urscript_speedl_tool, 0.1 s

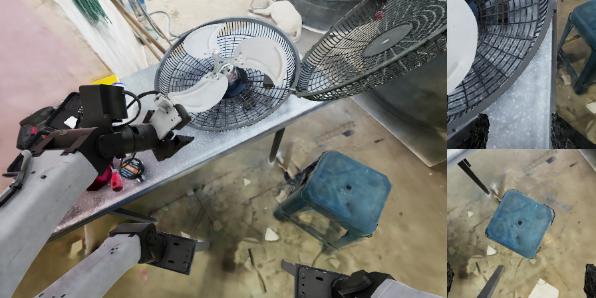R 426 247 137, 8 88 47, 98 1 -19, 94. L -142 411 257, 57 67 48, 51 17 -84, 47. Camera 557, -9 89 44, 99 10 0

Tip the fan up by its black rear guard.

speedl(in_tool([0.000, 0.000, 0.000, 0.00, 0.00, 0.00]), a=5) # right
rq_move(0) # right
speedl(in_tool([-0.037, 0.034, 0.141, -0.34, 0.53, 0.86]), a=5) # left
rq_move(158) # left
